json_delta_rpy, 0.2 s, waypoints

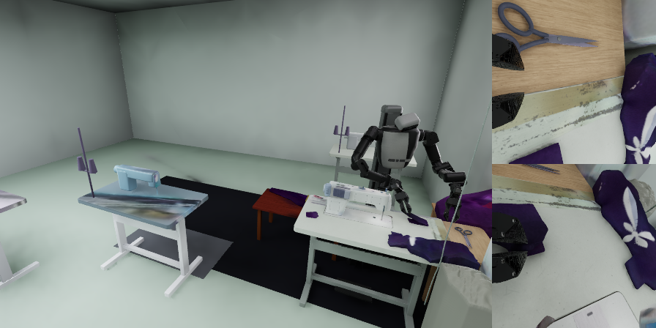R 450 -37 45, 74 12 -66, -38 -74 -56, 9. L 530 217 48, 60 -32 -73, -47 -88 1, 30. Camera 2268 -1111 1077, -94 -7 -34, -8 100 0

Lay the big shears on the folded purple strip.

{"right": {"position": {"x": 3.7, "y": -3.8, "z": 1.6}, "rotation": {"roll": -0.2, "pitch": -0.3, "yaw": -0.5}, "grip": 0.00}, "left": {"position": {"x": 60.2, "y": 26.8, "z": -1.0}, "rotation": {"roll": 2.8, "pitch": 4.3, "yaw": 5.0}, "grip": 0.47}}
